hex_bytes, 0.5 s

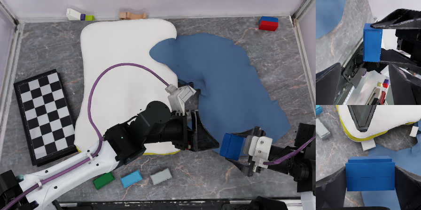R 187 691 128, -85 39 35, 28 -22 93, 63. L 122 681 142, 92 36 16, 39 -87 -29, 67. Camera 884, -1 94 34, 100 1 0

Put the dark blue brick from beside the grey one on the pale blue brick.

800800800800800800BAA7E480284E7FE7F680232F
